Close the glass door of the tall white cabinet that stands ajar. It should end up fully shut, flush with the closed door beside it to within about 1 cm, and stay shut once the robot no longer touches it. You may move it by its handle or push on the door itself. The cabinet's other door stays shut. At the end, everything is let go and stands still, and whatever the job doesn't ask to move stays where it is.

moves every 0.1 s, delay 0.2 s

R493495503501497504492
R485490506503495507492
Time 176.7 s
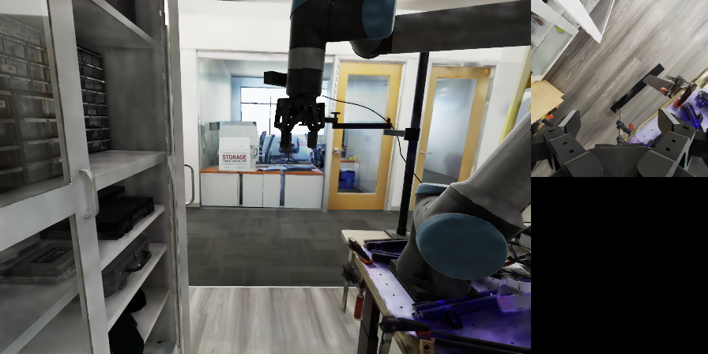C512 R519514395499600501572500570085

R475484510505491512481
R470481512506489515488
R467478513506487517477
R467479513506487517487
R467480513506488516476
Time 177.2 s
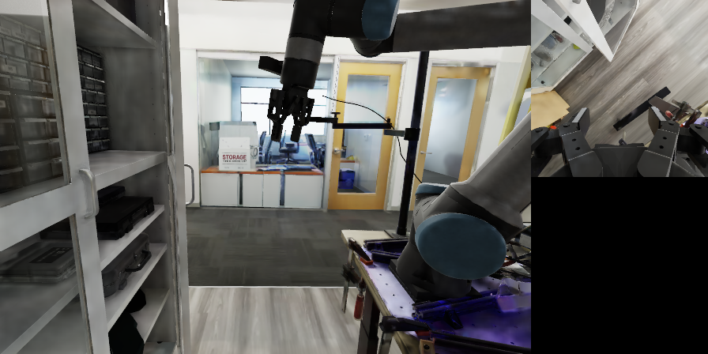C512 R508506399479598507561507579063

R467480513506488516487
R468480513506488516477
R468480513505487516488
R468481513505487516477
R467481513505488516487
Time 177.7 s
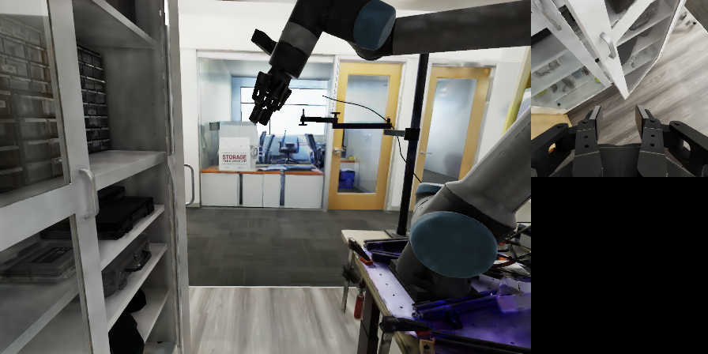C512 R492496405452587510541512590027

R467481513506488516476
R467481513506488516487
R468481513506487516488
R468482513506488516500
R468482513506488516500
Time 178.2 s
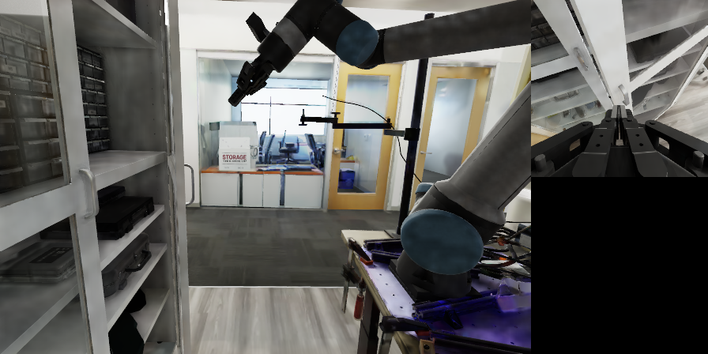C512 R477485411430571505519511598002

R467482513506488516500
R468481513505487516499
R467480513505487516499
R474484510505490513499
R479488508504493510499
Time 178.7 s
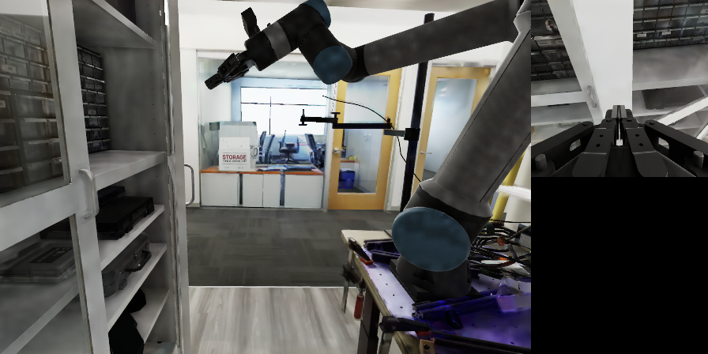C512 R462475417413550495497504600001

R490494504502496505499
R495498503
hold
hold
hold
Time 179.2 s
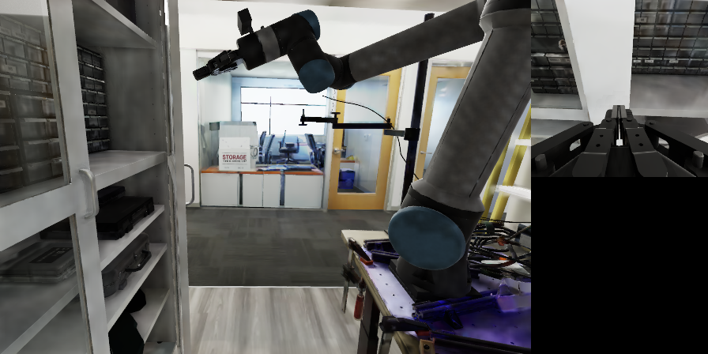C512 R457472419410542491490500599001

hold
R495501499
R489501497
R485501495
R485500495
R489500496
R492500497
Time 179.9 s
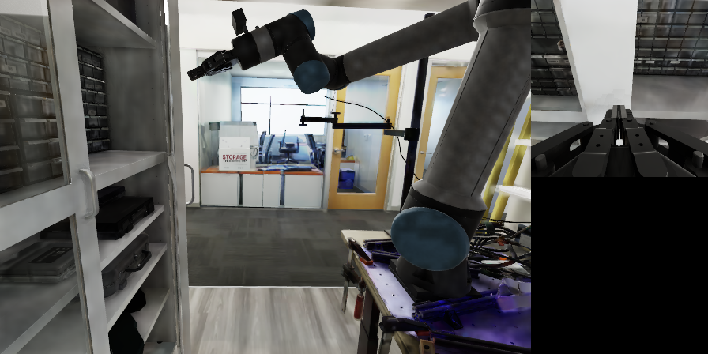C512 R452472418410542491490500599001

R495501498
R495500498
R495500497
R495500497
R494500496
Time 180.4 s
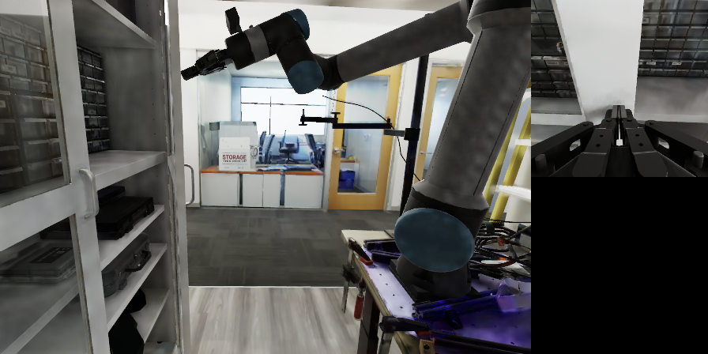C512 R450472417410542491490500599001

R493500496
R490500495
R489501495
R487500495
R486500494
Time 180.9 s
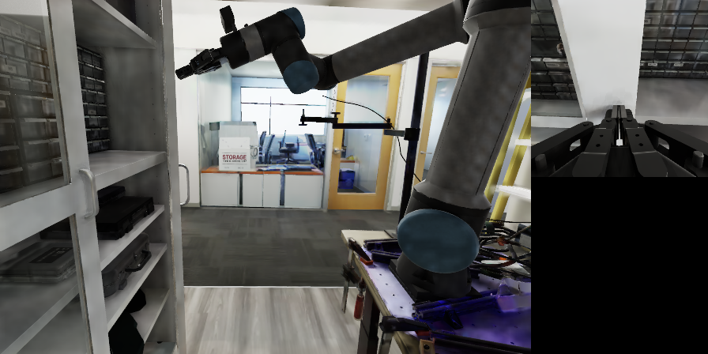C512 R446472415410542491490500599001

R485500494
R485501494
R486501494
R485500494
R485500494
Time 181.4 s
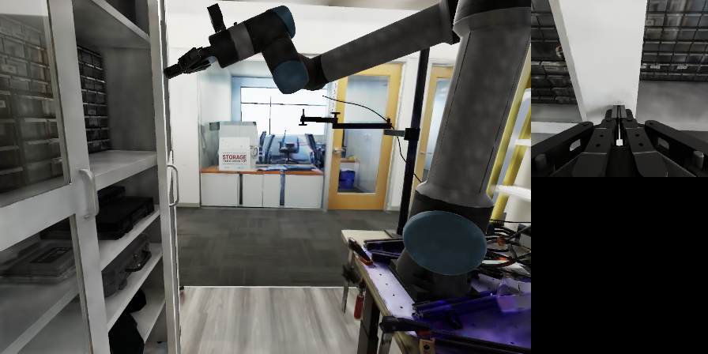C512 R440472413410542491490500599001

R485500494
R485500494
R485500495
R484501495
R484501495
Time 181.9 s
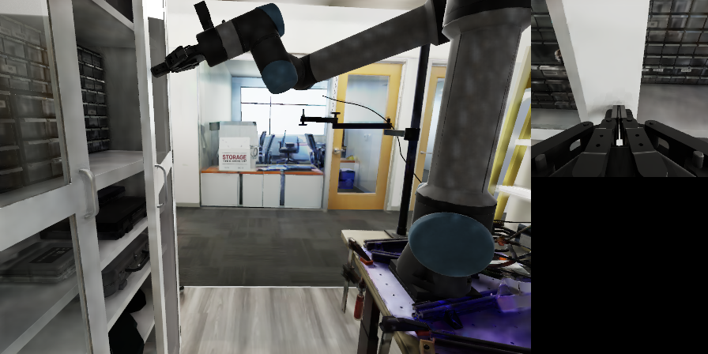C512 R433472411410542491490500599001

R484501495
R484500495
R484500495
R484500495
R484501496
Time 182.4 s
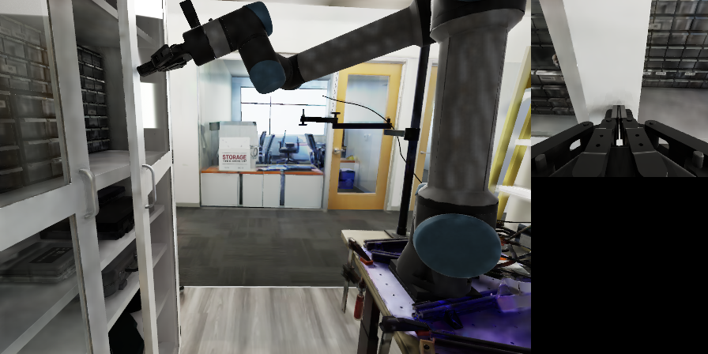C512 R426472409410542491490500599001

R484501496
R484501496
R484501495
R484501496
R485501496
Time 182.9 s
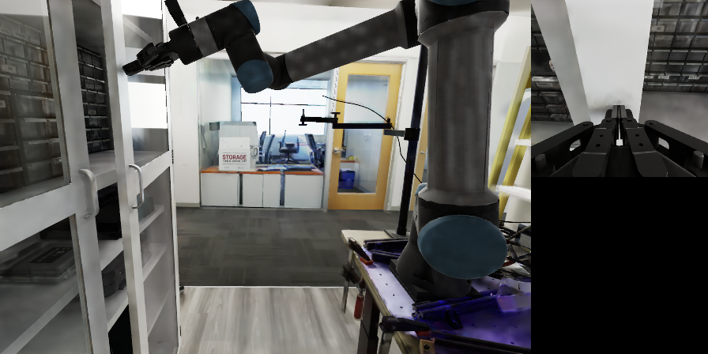C512 R419472408410542491490500599001

R489500498
R490501497
R491501498
R489501497
R493501498
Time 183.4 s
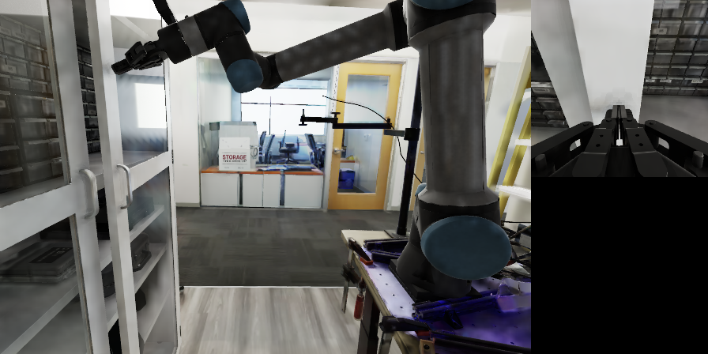C512 R414472407410542491490500599001

R493501498
R494502498
R492502498
R493502498
R494501498
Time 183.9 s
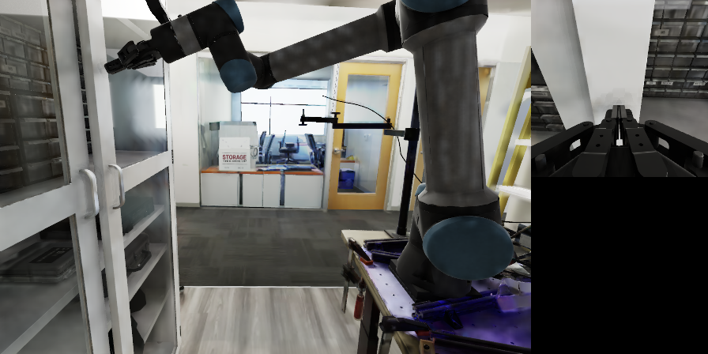C512 R411472406410542491490500599001

R495501498
R495501498
R495502499
R495502499
R496502499
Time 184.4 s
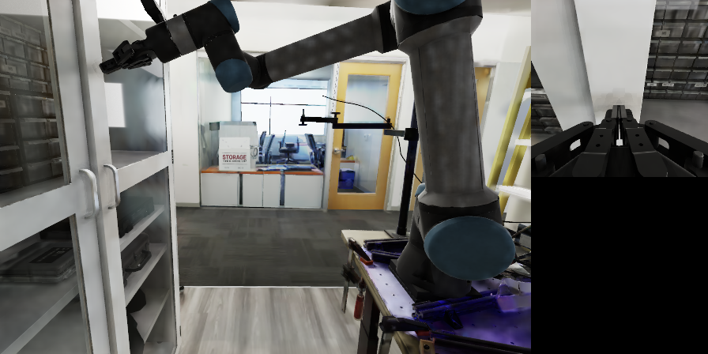C512 R408472406410542491490500599001

R496501498
R497501498
R497501499
R497502499
R497502499
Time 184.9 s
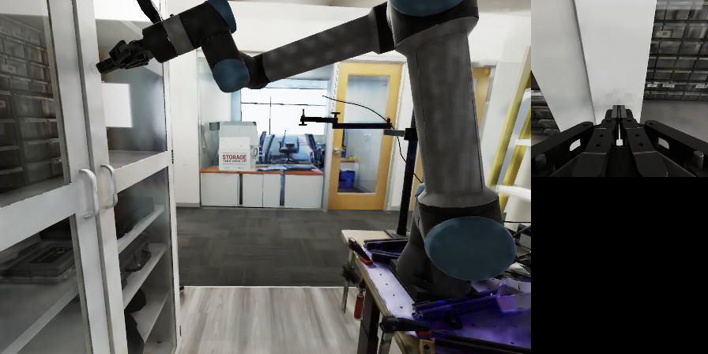C512 R407472406410542491490500599001

R497502499
R497501499
R496501498
R496501498
R496502499
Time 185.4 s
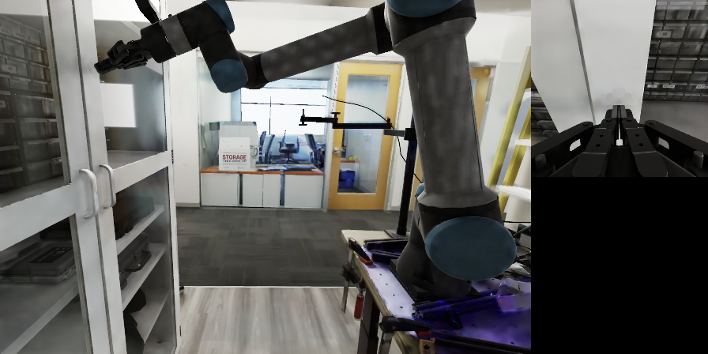C512 R406472406410542491490500599001

R497502499
R498502499
R499501498
hold
hold
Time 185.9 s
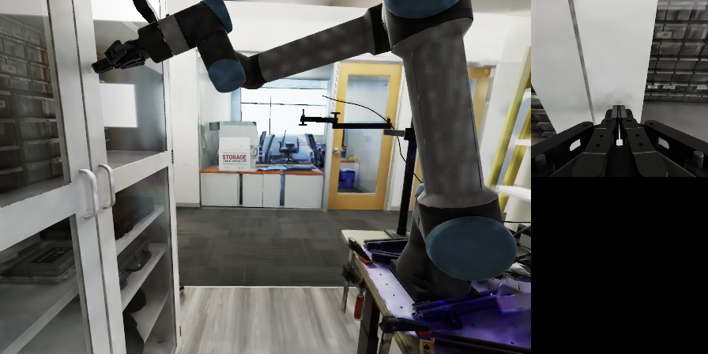C512 R405472405410542491490500599001

hold
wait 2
R506496500500500500524
R512492501500500500524
R524484501500500500540
R531479502500500500540
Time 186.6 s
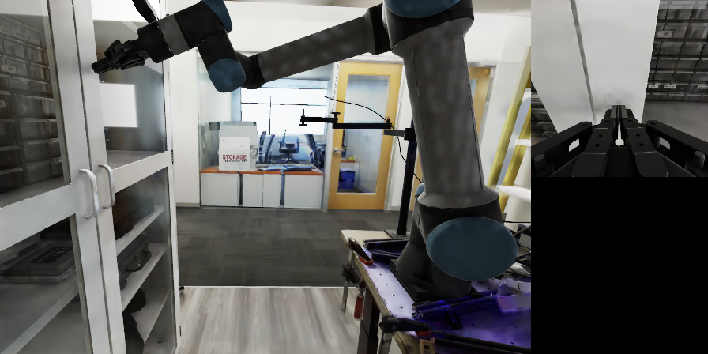C512 R406471405410542491490500599016

R539474502500500500540
R541473502500500500540
R539475501500500500532
R535478501500500500519
R526484501500500500507
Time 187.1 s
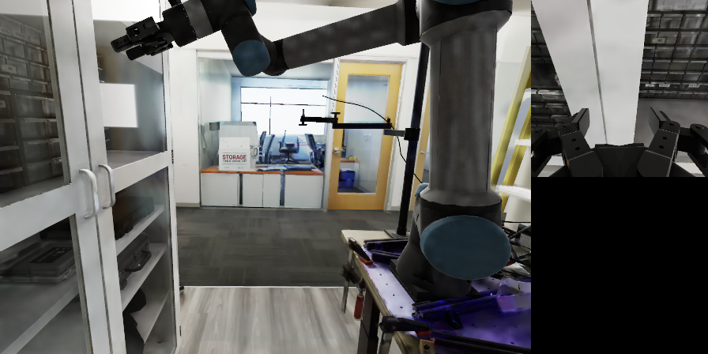C512 R422461406410543491490500599078

R520488501
R511494501
R506497500
hold
hold
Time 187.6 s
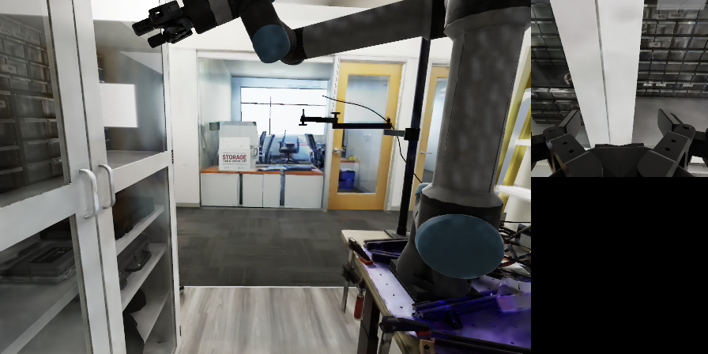C512 R429456407410543491490500599085

hold
hold
hold
hold
hold
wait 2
